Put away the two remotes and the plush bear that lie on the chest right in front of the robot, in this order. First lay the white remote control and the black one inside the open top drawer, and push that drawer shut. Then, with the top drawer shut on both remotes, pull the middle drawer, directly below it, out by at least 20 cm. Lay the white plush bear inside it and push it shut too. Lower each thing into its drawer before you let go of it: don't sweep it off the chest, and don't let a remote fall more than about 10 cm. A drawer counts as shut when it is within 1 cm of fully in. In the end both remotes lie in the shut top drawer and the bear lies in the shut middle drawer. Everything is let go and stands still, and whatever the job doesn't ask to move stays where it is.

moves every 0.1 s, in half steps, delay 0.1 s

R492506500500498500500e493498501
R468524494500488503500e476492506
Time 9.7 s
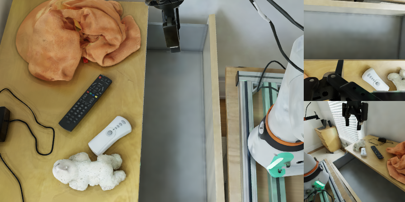C562 R519678387519598490498490400088e617596351

R431552487501476507500e448484512
R394586475502462511500e416476514
R366618460502450514500e383472517
R353644445499442514500e356474517
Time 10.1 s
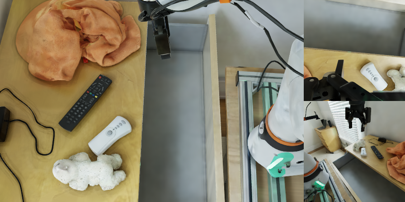C562 R510685385515599494510492401088e612595352

R352662435499436514500e339480516
R360672427499432514500e331490510
R376674420499434514500e333502503
R398664420498438515500e344512498
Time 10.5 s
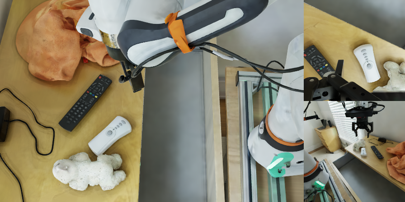C562 R490708375508600499542496409088e592592354

R419644425499444514500e366518495
R439616439498454513500e393520495
R460578458498468510500e427516496
R474540478498482507500e460510498
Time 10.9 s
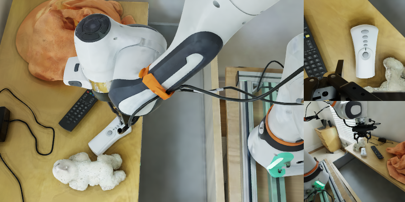C562 R479730364503600501565499424088e572594353

R483514491497490506500
R487498495497496506500
R489492497497498506500
R489494497
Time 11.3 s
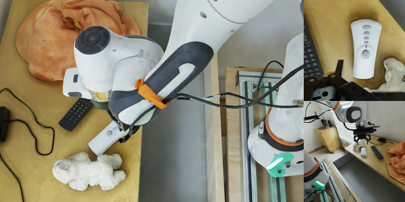C562 R477734363502600501569500427088e568595353

R490494495
R493494495
R496496498
R499496499
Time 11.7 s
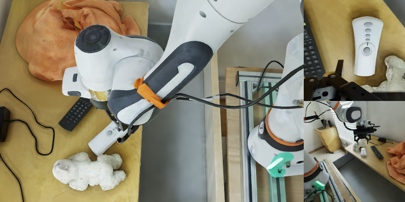C562 R476734363500600500569500428088e568595353

R500496500
hold
hold
hold
hold
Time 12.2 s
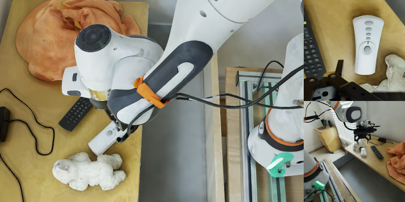C562 R476733362500600500569500428088e568595353

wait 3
R503516500
R503532500
R501562501500502497500
R497586503
R494580503
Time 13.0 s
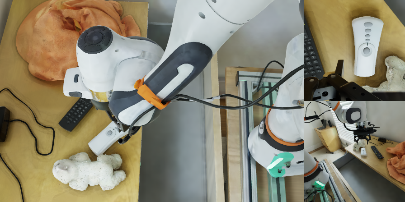C562 R477736362500600500569500427088e566595353

R491578502
R490572501
R489568502
R487564501
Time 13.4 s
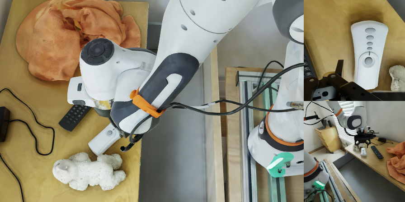C562 R477745363501600500568500427088e559598354

R487558501
R487544501
R486538499
R486532499
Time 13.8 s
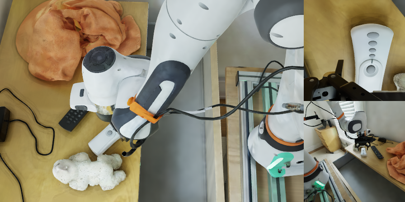C562 R478752363501600500568500427088e554600354

R486532499
R489534499
R489536499
R490536501
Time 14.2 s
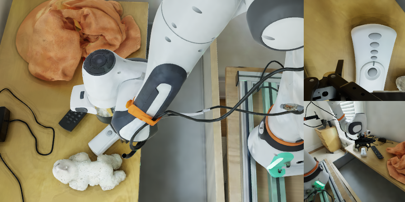C562 R477754363501600500568500427088e551602354

R489530499
R487524501
R487518501
R489516499
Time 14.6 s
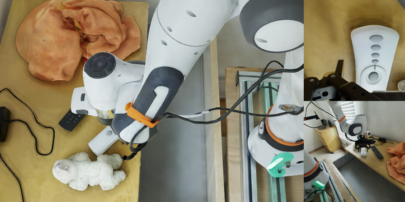C562 R477757363501600500568500427088e549603354

R490514501
R490514501
R492514500
R493510501
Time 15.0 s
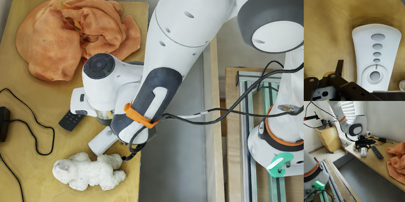C562 R477757363501600500568500427088e548603354

R496506501
hold
hold
R501496501
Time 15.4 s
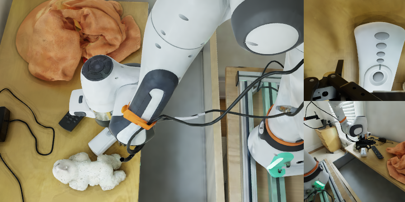C562 R476759363501600500568500427088e547604354

R503496500
R503496500
R503496500
R503496500
R503496500
R503496500
R503496500
R503496500
R503496500
R503498500
R503498500
R504498499
R504498499
R504500499500502500460
